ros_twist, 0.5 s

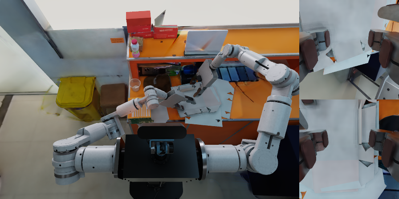R 584 -302 102, 0 23 -97, 99 10 3, 101. L 465 -248 61, 12 -66 -74, 13 -73 67, 100. Camera -125 28 1280, 47 2 -88, 0 -100 -2

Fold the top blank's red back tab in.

right_twist: {linear: {x: 0.012, y: -0.056, z: 0.002}, angular: {x: 0.09, y: -0.05, z: 0.00}}
right_gripper: {position: 0.100}
left_twist: {linear: {x: 0.000, y: 0.000, z: 0.000}, angular: {x: 0.00, y: 0.00, z: 0.00}}
left_gripper: {position: 0.102}
